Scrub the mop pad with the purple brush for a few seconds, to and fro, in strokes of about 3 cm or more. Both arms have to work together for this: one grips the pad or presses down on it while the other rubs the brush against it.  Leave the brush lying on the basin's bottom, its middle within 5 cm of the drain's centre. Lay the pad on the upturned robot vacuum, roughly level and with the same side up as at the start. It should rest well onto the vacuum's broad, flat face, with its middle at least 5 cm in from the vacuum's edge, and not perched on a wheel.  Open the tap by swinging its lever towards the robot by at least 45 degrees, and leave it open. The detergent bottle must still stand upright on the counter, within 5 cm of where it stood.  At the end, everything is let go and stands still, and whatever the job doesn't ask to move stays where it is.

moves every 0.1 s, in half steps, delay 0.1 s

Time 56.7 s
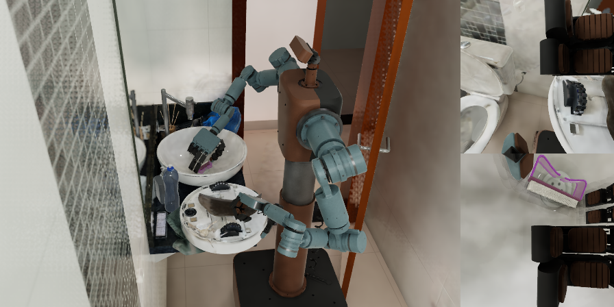C535 R465818689486594532582493557095e521743778 L515789549471587459425506566146e586786530

hold
hold
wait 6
R502484500
R504470500
R510450501498500498500
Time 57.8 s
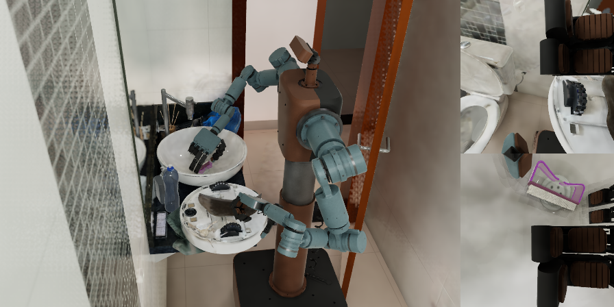C535 R466816689487594532582492557098e522742780 L515789549471587459425506566146e586786530

R516434504
R536414506495504493512
R557400508491506487512
R575394512490504485506
R581390513491502487500
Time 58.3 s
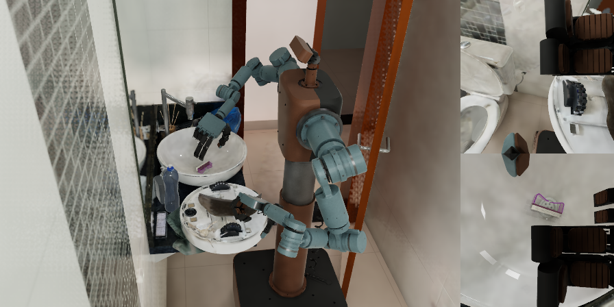C535 R478793690497596526582488555108e531733789 L515789549471587459425506566146e586786530

R575386514495500493500
R571384512494500499500
R544376507495502510500
R518372502496502518500
R490376497496502522500
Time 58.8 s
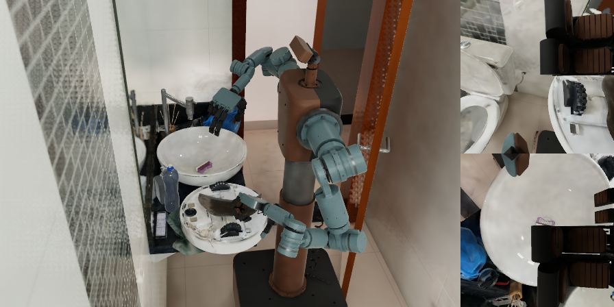C535 R493760692495598521583493555109e541724796 L515789549471587459425506566146e586786530

R475386493496504522500
R459416491496504516500e450530482
R447444490499502510500e439536473
R445466488
R441472489
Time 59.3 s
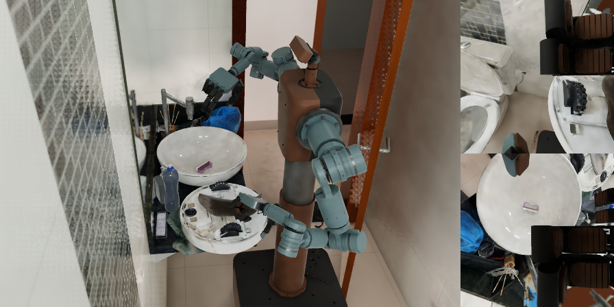C535 R481740691484597520585503552109e534727793 L515789549471587459425506566146e586786530

R454482493
R468488495e468528476
R484494496e476536479
R496498496
hold
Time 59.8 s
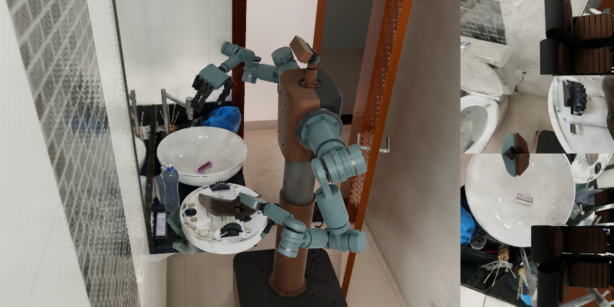C535 R474737690484597520585503552109e526731789 L515789549471587459425506566146e586786530

hold
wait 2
R505500507
R512500515
R517502524
R519502530e535522512
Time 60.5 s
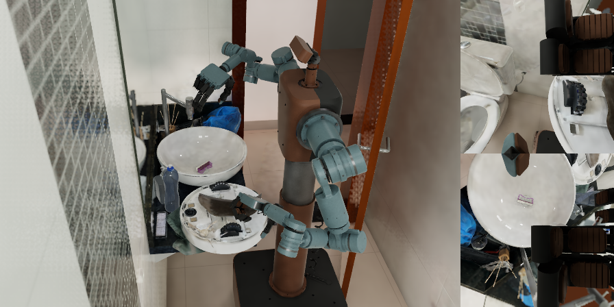C535 R475737692484597519585503553110e529732790 L515789549471587459425506566146e586786530

R516502534e539524512
R517500532
R512502536
R506502537
R503502528
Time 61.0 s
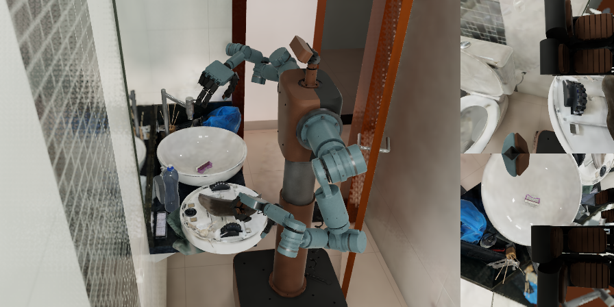C535 R480737701484597519585503553112e539735794 L515789549471587459425506566146e586786530

R500502520
R499500510
hold
hold
hold
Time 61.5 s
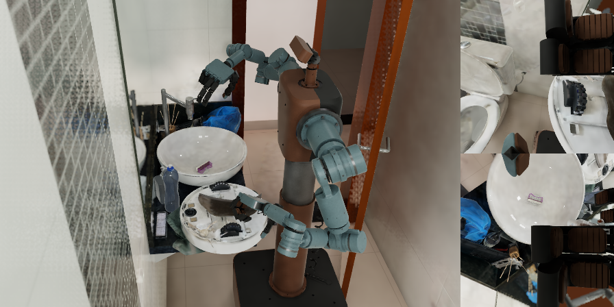C535 R480737704485597519585503553112e544735795 L515789549471587459425506566146e586786530

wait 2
R510498505
R519496510
R528486521
R535476532
R533458546
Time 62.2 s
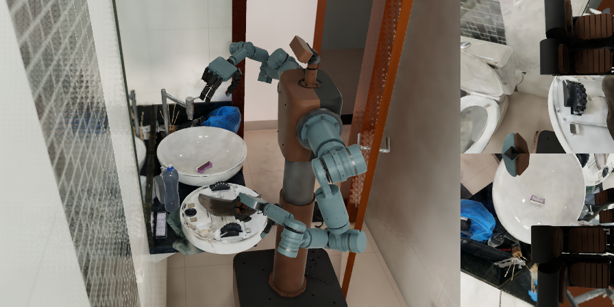C535 R485734708484597519585503553111e549734797 L515789549471587459425506566146e586786530

R530446558
R521452549
R514464534
R506482519
R501492506
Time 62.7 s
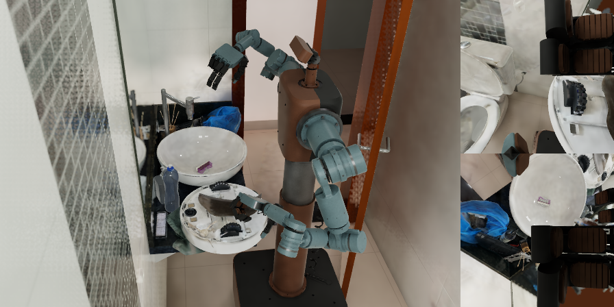C535 R490724718485597519585503553111e555731799 L515789549471587459425506566146e586786530

hold
hold
hold
hold
hold
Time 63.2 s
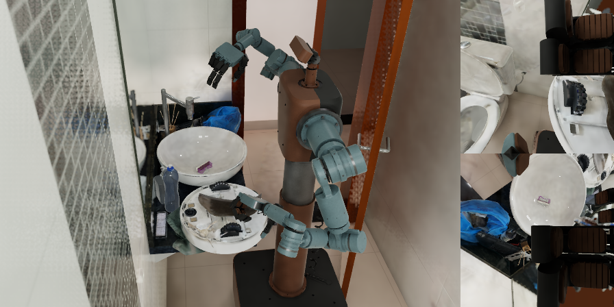C535 R490724719485597519585503553111e556731799 L515789549471587459425506566146e586786530

hold
hold
hold
hold
hold
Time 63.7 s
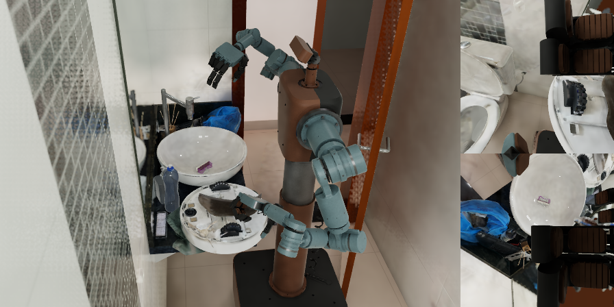C535 R490724719485597519585503553111e556731799 L515789549471587459425506566146e586786530

hold
hold
hold
hold
hold
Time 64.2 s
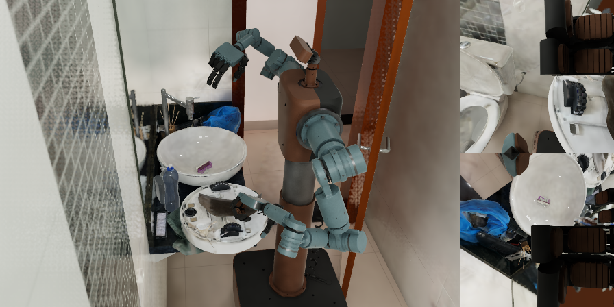C535 R490724719485597519585503553111e556731799 L515789549471587459425506566146e586786530

done
